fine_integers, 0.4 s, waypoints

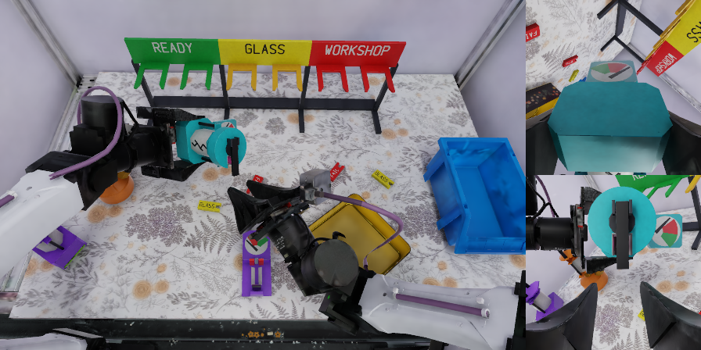R 265 37 228, 83 52 18, 54 -71 -45, 41. L 389 137 196, 65 -50 -57, 67 3 74, 82. Camera 14 7 708, 50 0 -87, 1 -100 1
26513,3720,22811,-16373,-699,-16990,4080,38891,13748,19637,16995,13746,2647,8183

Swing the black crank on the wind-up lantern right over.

27774,4082,23232,-16221,-717,-16991,4074,38917,13744,19673,16991,13740,2653,4069
